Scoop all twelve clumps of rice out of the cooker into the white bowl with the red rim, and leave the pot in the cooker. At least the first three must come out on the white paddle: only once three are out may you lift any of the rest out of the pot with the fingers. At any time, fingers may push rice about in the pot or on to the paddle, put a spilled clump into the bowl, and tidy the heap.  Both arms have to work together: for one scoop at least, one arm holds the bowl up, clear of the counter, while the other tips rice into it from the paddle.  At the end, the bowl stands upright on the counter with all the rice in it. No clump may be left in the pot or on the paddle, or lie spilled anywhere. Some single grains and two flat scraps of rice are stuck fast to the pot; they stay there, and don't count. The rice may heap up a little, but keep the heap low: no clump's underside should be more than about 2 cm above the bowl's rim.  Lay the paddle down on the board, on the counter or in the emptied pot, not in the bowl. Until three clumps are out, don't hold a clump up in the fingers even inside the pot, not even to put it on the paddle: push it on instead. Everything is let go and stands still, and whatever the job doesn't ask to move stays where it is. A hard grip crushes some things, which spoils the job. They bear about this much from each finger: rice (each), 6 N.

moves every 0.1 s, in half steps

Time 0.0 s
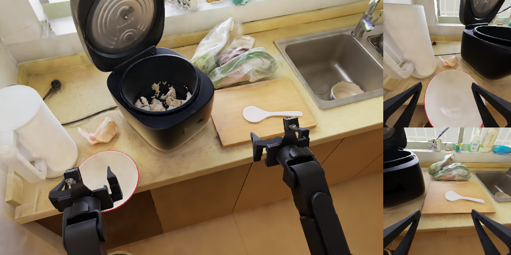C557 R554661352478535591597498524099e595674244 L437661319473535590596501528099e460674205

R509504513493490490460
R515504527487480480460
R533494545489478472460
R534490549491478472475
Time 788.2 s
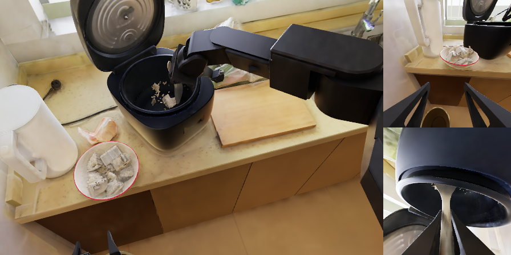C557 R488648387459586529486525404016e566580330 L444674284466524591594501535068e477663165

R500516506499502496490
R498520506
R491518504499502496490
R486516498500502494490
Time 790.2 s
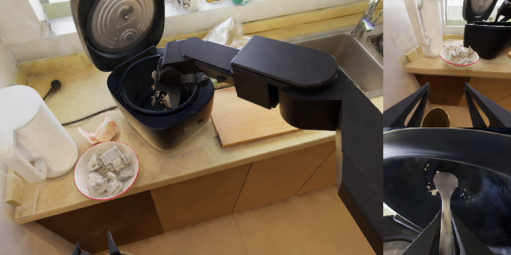C557 R480656387477591533488531406016e548583327 L444674284466524591594501535068e477663165

R478506491502496494490
R484506491
R488506492501496496490
R486506492499494498490
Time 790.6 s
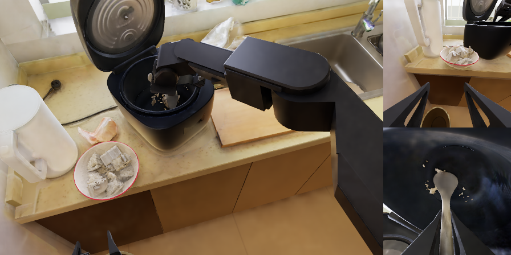C557 R478657385478592533492532406016e545583326 L444674284466524591594501535068e477663165

R482504489499492498490
R479502488500492500490
R481502486498488499490
R486500490498492499490
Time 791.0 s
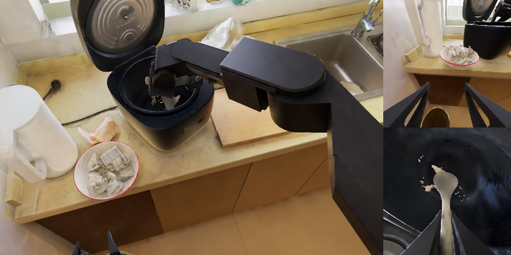C557 R476657383477593530498530405016e543583325 L444674284466524591594501535068e477663165

R488498497
R490498497
R492498498
R492498498
R492498498
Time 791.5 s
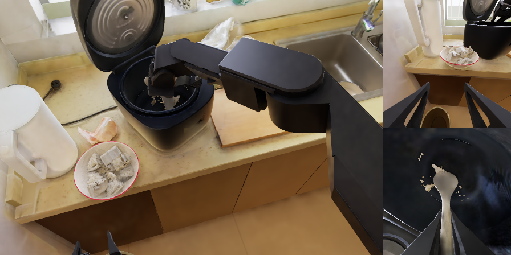C557 R476657383477592530498531405016e543583325 L444674284466524591594501535068e477663165

R492498498
R494498498
hold
hold
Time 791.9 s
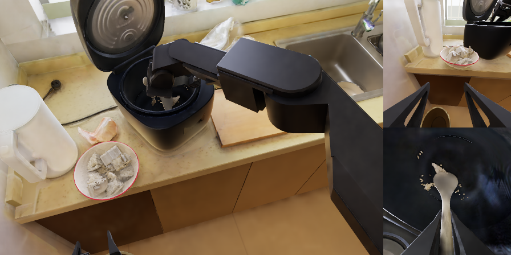C557 R475657383477592530498531405016e542583325 L444674284466524591594501535068e477663165

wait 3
R502488501
R506476500497500503490
R510468501494502505490
R513456506493502508490
R517450513495504511490
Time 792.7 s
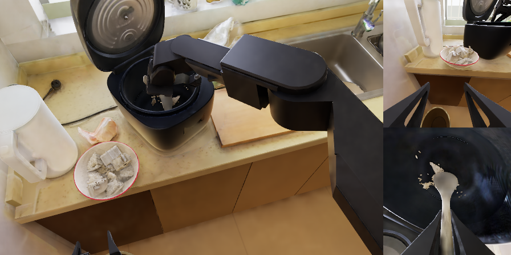C557 R476654382475593527498527404016e544582325 L444674284466524591594501535068e477663165

R518452511493504510490
R515456506489502509490
R513456504488504511490
R516456511490508514490
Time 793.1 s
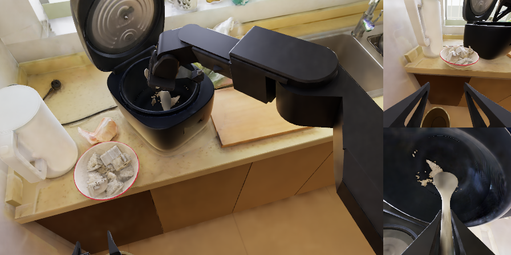C557 R476649380470593519495518402016e548580327 L444674284466524591594501535068e477663165

R525458514488508513490
R529458517484538518490
R527458522481570522490
R518448501485566515490
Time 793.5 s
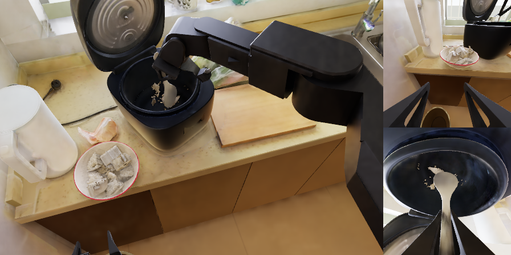C557 R482643385467592521458506410016e557579329 L444674284466524591594501535068e477663165

R496438486493556508490
R472422475498548508490
R469410478500550508490
R472410475500550508490
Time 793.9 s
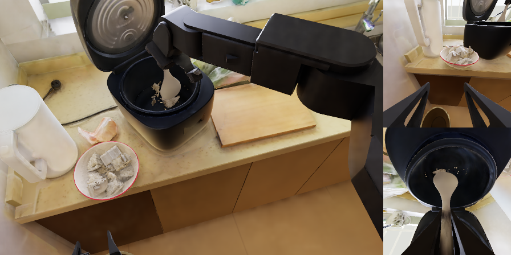C557 R482632385477592531422502438016e558574329 L444674284466524591594501535068e477663165

R471414463500546508490
R476414462500546508490
R477412464500546508490
R498438470499556527490
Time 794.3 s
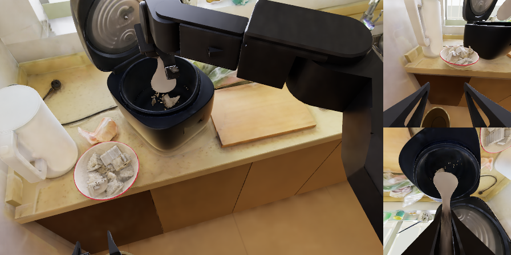C557 R481618380486591539403496475016e553569327 L444674284466524591594501535068e477663165

R520466473499566546490
R541500468491566552490
R550530464482566553490
R535530458480566555490
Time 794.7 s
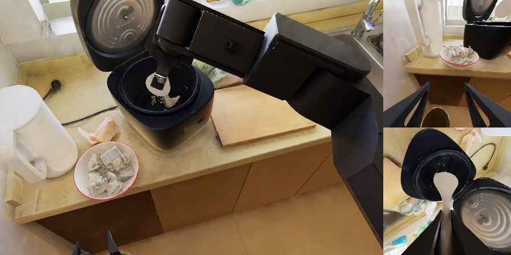C557 R486620373478587543409466521016e561581330 L444674284466524591594501535068e477663165

R540496470485574552490e585574508
R547492466473592557490e598560506
R566514467460610559490e612568503
R585530464445622546490e602562498
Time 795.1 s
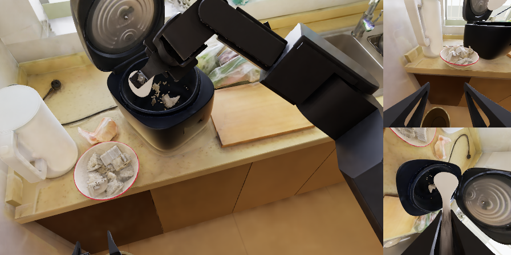C557 R485617367467583545446444563016e571590330 L444674284466524591594501535068e477663165

R584536456439614532490e581558494
R532530449455582520490
R484510439458568521490
R471488444461568514490e477410506
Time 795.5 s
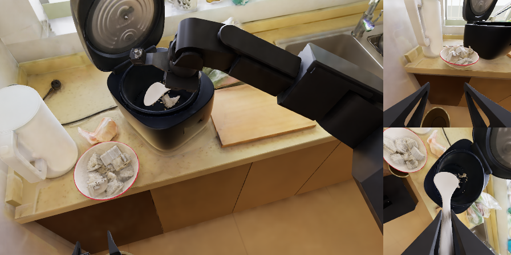C557 R490625357478594526513477596016e577593330 L444674284466524591594501535068e477663165

R469468458465570505490
R459452469470574497490
R439462457461574497490
R463476485483542495490
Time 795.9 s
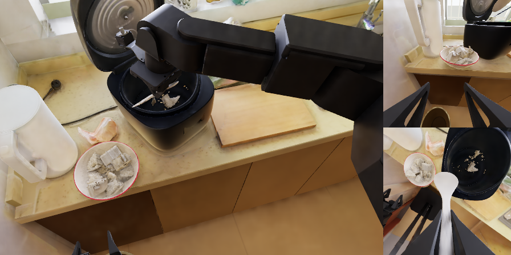C557 R481619348488599508560501580016e565574330 L444674284466524591594501535068e477663165

R489480509502510499490
R512494516e509486498
R513496512
R515494513
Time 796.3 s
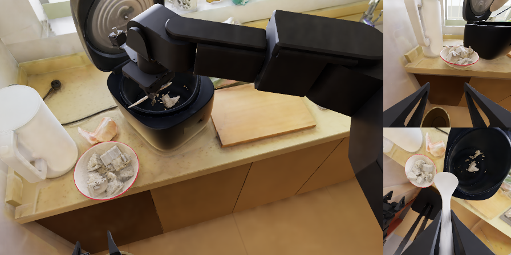C557 R480619348489599508562501579016e562571329 L444674284466524591594501535068e477663165

R513484514
R508488509
R503494503
hold
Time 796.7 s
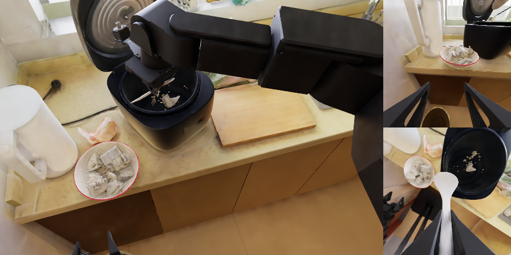C557 R481618350488599509563500578016e563570329 L444674284466524591594501535068e477663165

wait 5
R524512534500498494490
R545524567502494486490
R564538594503500482490
R570544595503502484490e509486498
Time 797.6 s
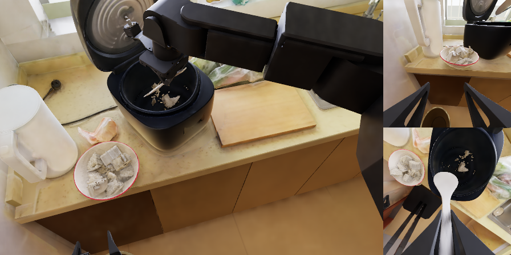C557 R489622361494599510557495582016e565570329 L444674284466524591594501535068e477663165

R563564577503500484490e501492498
R563572570506500479490
R555584555504496480490
R551598546501496482490
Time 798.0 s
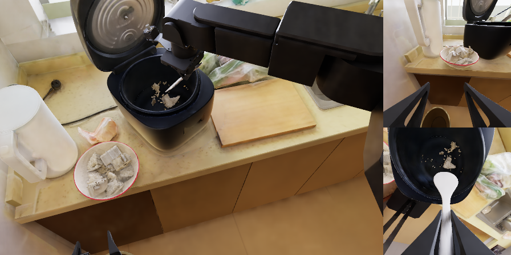C557 R498630373503599515553486584016e565569329 L444674284466524591594501535068e477663165

R531590523494500484490e465524500
R508560509489504486490e448508493
R488528505498500487490
R473514500502498492490
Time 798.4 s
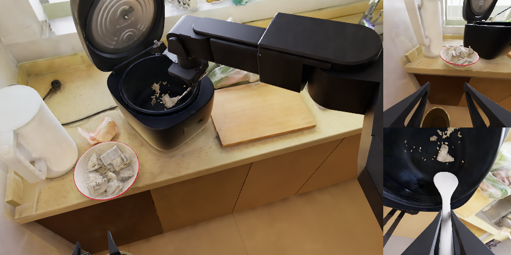C557 R502643377513599511552484584016e558573328 L444674284466524591594501535068e477663165

R475520499500500485490
R473524499496502478490e409508478
R466530494499500481490e409508476
R473530494507500483490
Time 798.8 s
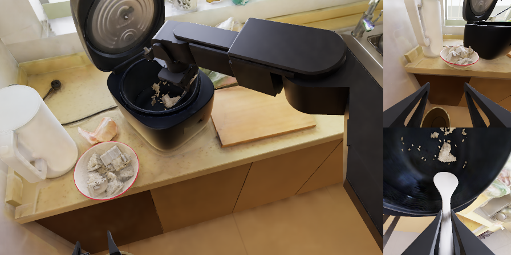C557 R498646377523597510551479584016e546573325 L444674284466524591594501535068e477663165

R486530498505500489490
R490532499500500492490
R486542492498500493490
R484548489
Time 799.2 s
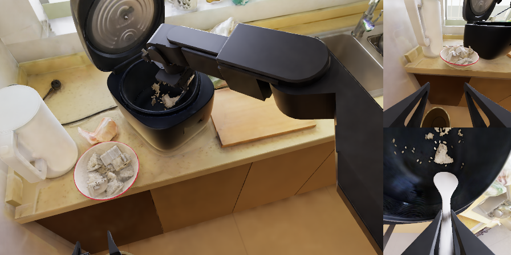C557 R497648378527596512551475582016e541575324 L444674284466524591594501535068e477663165

R489536488
R493524490
R492516491
R491516489
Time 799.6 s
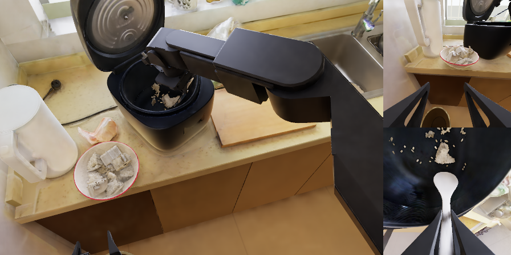C557 R497650378527595512551475582016e540577324 L444674284466524591594501535068e477663165

R491516489
R491518489
R491516489
R496514493
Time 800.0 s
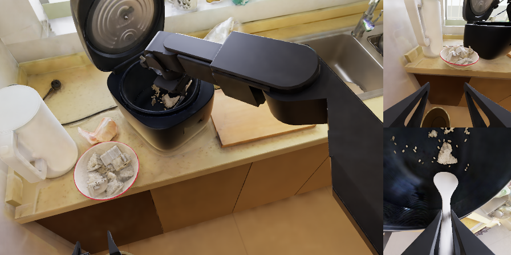C557 R496652377528595512550475583016e539578323 L444674284466524591594501535068e477663165

R499504498
hold
hold
R499504502498498499490
R496510505
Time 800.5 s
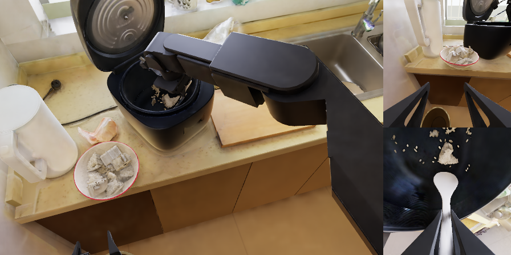C557 R496652378528595511549475584016e538579323 L444674284466524591594501535068e477663165

R494516505499500498490
R494518500
R495516503
R497514503
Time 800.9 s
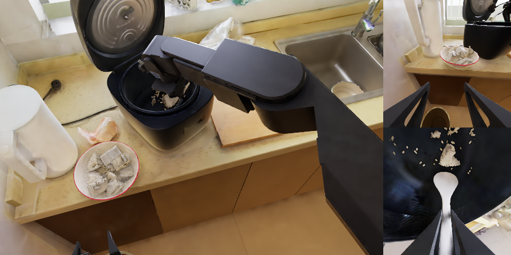C557 R495655378529595511548476584016e535582322 L444674284466524591594501535068e477663165

R499514504
R498516501
R496512499
R498510499
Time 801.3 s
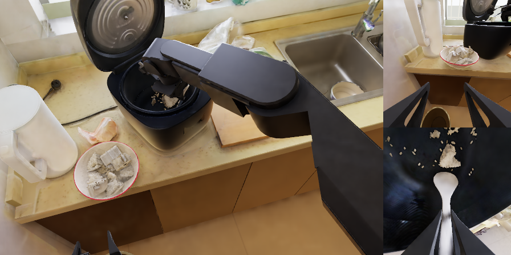C557 R495658378529595511549475584016e533584321 L444674284466524591594501535068e477663165

R498506499
R500504500
R499504498
R499502498
R499504498
R499504498
R499504498
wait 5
R499498498
R499496498
R498496501501496502490
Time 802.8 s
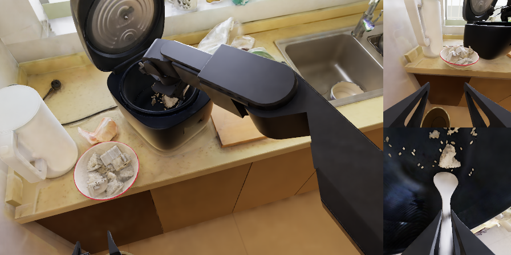C557 R495658379529595511549475584016e533584321 L444674284466524591594501535068e477663165

R496498505504494507490
R500500500500500500490
R500500500500500500490
R496502505
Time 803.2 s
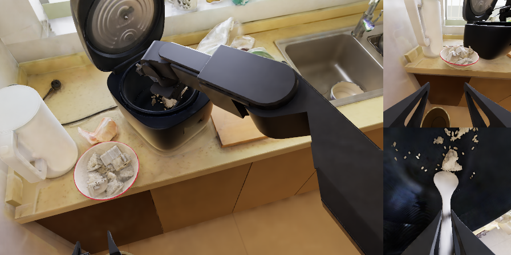C557 R493659378527595513547475584016e533584321 L444674284466524591594501535068e477663165

hold
hold
hold
R506496502502498501490
R512494503503496503490
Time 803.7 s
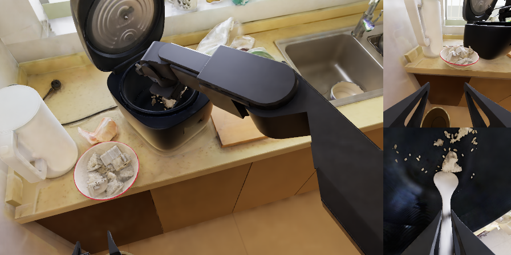C557 R492659379526595514548474584016e533584321 L444674284466524591594501535068e477663165

R515492504
R521490512501498502490
R516492517505498506490
R513492518506498508490
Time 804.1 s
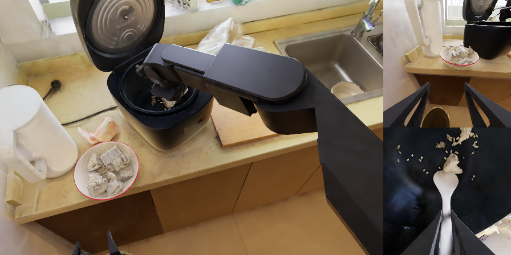C557 R492660379522596517545475585016e536583322 L444674284466524591594501535068e477663165

R514492517504498509490
R511492518501498511490
R510492517501498513490
R508492517501500513490
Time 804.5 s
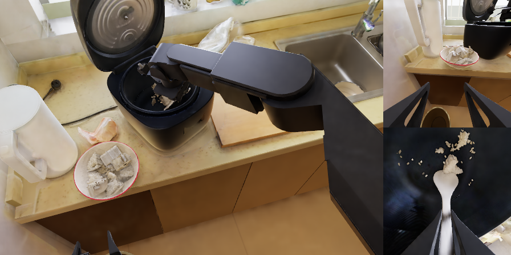C557 R492660380516597519544476586016e539583324 L444674284466524591594501535068e477663165

R510494515499502512490
R506494516498504514490
R506496516498504514490
R504498514497506510490
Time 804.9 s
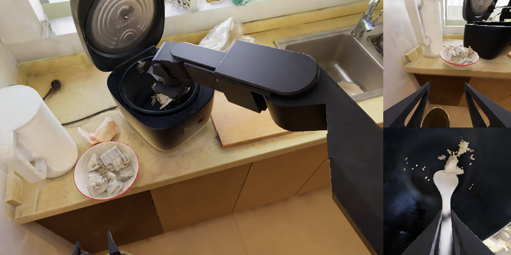C557 R491661381508598518545480587016e541583324 L444674284466524591594501535068e477663165

R506498516498508508490
R499496516500508508490
R489494509502508507490
R489494503501504504490
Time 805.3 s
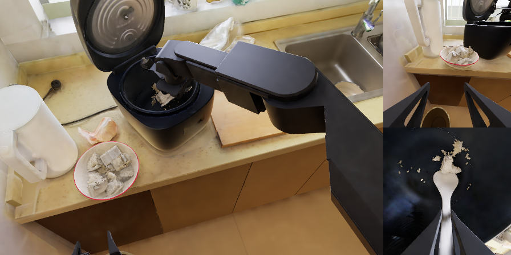C557 R491661383507598518549481585016e541584324 L444674284466524591594501535068e477663165

R490494499
R495494503
R499492504
R498492501
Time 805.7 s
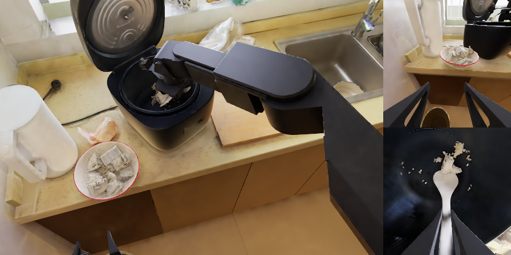C557 R491661383507598518549481585016e540584324 L444674284466524591594501535068e477663165

R496492501
R499494504
R499494504
R501494504
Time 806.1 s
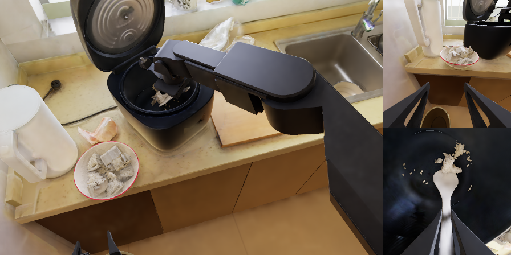C557 R490661383506598518549482585016e540584324 L444674284466524591594501535068e477663165

R499496502
R499496502
hold
R498500499502506501490
R496502499504512501490
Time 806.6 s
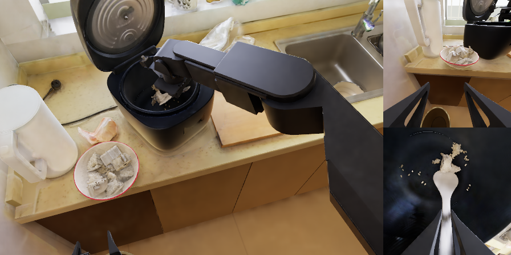C557 R491661384506598519553481582016e540584324 L444674284466524591594501535068e477663165

R493506496505512504490
R490508491506510508490
R495508488501504504490
R504504493
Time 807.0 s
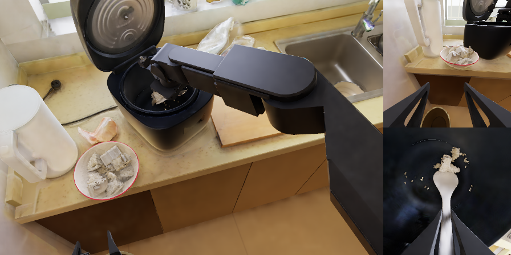C557 R488662383504598522558480579016e541584324 L444674284466524591594501535068e477663165

R512502503
R509500505
R509502505
R509502505
R510500503
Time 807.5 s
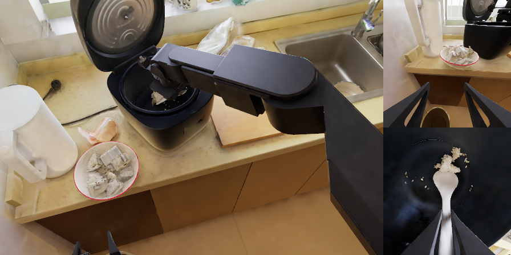C557 R488662383504598521558480579016e541584324 L444674284466524591594501535068e477663165

R510500503
R507500504
R499502498
R496500499
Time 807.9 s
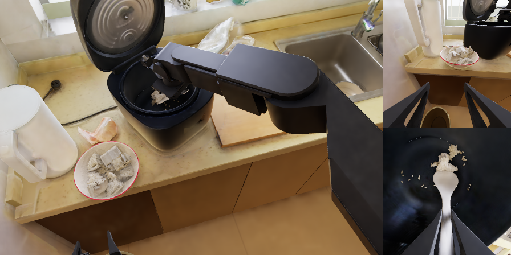C557 R490662383504598521559480578016e542584325 L444674284466524591594501535068e477663165

R496500499
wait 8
R497500497
hold
R494502498503506503490
R492508500505512504490
R487510494505512506490
R485516494505514506490
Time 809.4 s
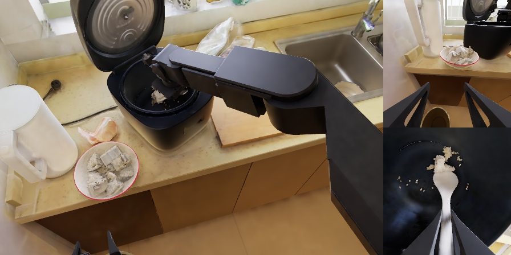C557 R489662384505597525566478572016e541585324 L444674284466524591594501535068e477663165

R486518492505514510490
R486518492507514512490
R487518494506510514490
R491518502504510514490
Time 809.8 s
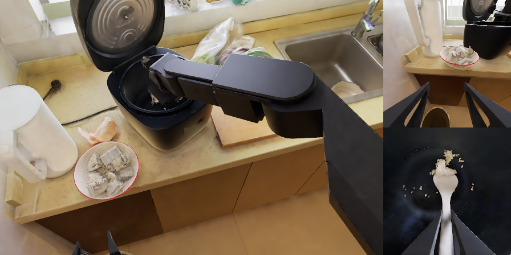C557 R486665383500596530574480564016e541587324 L444674284466524591594501535068e477663165

R498520506504512514490
R500500500500500500490
R500500500500500500490
R503500505
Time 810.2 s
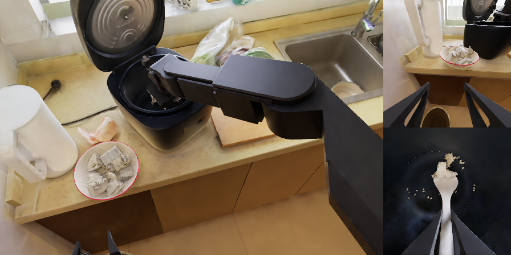C557 R484665383498595530576482562016e542588325 L444674284466524591594501535068e477663165

R501502502
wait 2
R502498507
R499496510501500502490
R500492515502500507490
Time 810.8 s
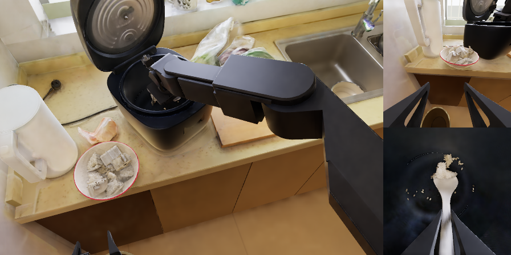C557 R484665384497595531576482562016e542588325 L444674284466524591594501535068e477663165

R499490518504502509490
R503488520505502512490
R511492518505504512490
R521496514507504512490
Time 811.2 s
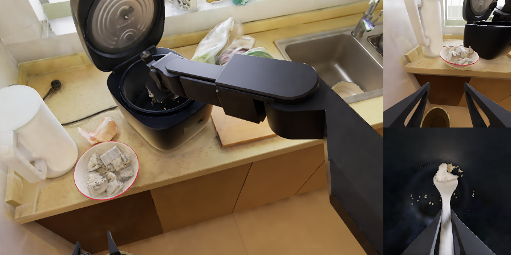C557 R482664386490593535578485561016e544588325 L444674284466524591594501535068e477663165

R522498509509502513490
R515496500508500509490
R509494498505498506490
R504490499505498506490
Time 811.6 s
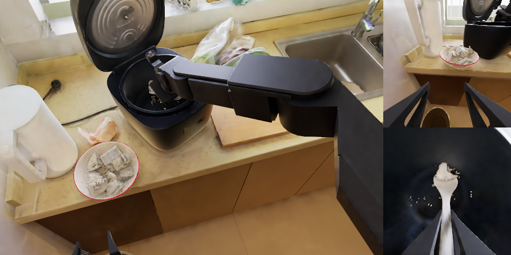C557 R483663386484590540579487561016e549588327 L444674284466524591594501535068e477663165

R510486503505500504490
R517484507506502502490
R514478510e523496507
R509478511
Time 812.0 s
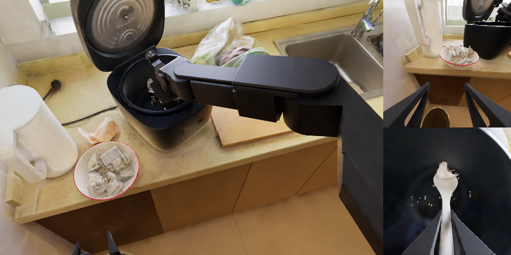C557 R483661386483589543579486560016e552588328 L444674284466524591594501535068e477663165

R510482507503502505490
R515486506505502504490
R515484504507500506490
R515482506509500505490
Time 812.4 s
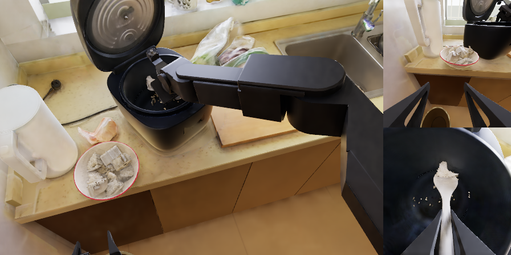C557 R483660385480587545579487560016e554588328 L444674284466524591594501535068e477663165

R513482504509500505490
R512482503509500505490
R512484503505500504490
R511488505
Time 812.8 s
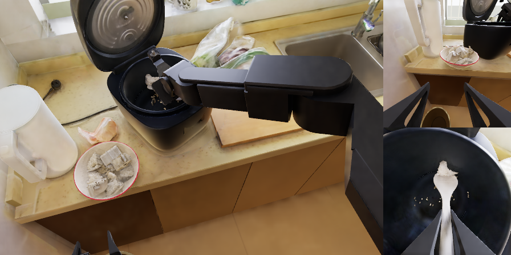C557 R484658384478585548579487560016e557588329 L444674284466524591594501535068e477663165

R512488510
R513490512
R513490512
R513488512
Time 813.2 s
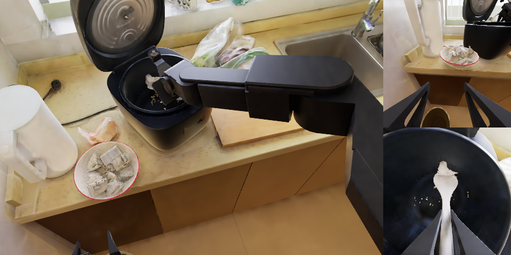C557 R484658385478585549579487559016e557588329 L444674284466524591594501535068e477663165

R509490511
R504490507
R501492504
R501492504
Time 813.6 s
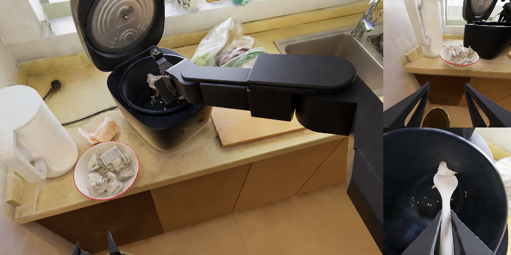C557 R485658385478584549580487559016e558587329 L444674284466524591594501535068e477663165

R501494504
R501494504
R501496502
R501496502
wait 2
